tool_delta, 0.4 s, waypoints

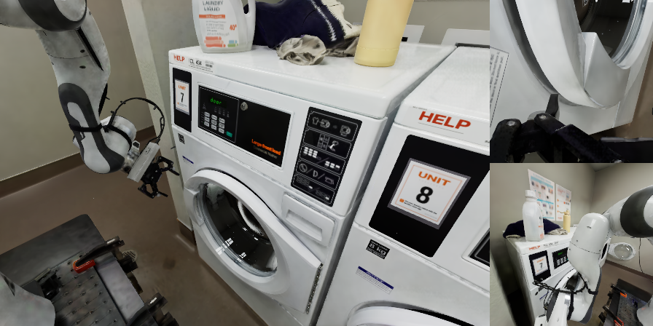R -282 582 688, 63 76 17, -39 50 -77, 82. Camera 144, -1 57 82, 100 2 0

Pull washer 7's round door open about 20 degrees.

R495490511504500500500
